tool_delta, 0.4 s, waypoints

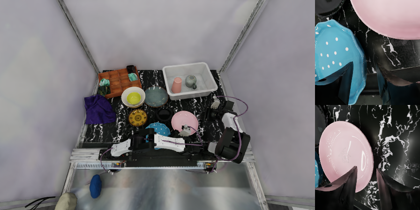R 315 889 422, -48 70 53, 86 49 14, 33. L 96 935 287, -13 65 75, 84 48 -27, 38. Camera 971, 0 86 51, 100 0 0

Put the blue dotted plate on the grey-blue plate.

R500500500 L491498512503499502462
